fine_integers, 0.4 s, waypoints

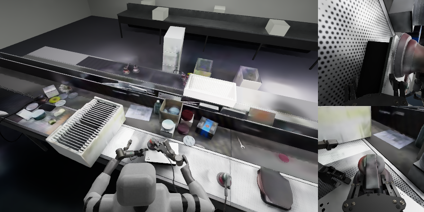R 496 -82 157, 70 66 -27, 69 -72 2, 39. L 465 25 64, 35 -73 -59, 23 -54 81, 72. Camera -123 -56 1286, 70 -4 -72, -2 -100 3
49581,-8241,15707,-20418,-8352,-15603,3919,46545,2498,6448,21613,4675,2649,7240

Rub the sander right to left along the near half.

50084,-7886,14986,-20236,-8320,-15908,0,45315,3205,3903,22226,4783,2310,7240
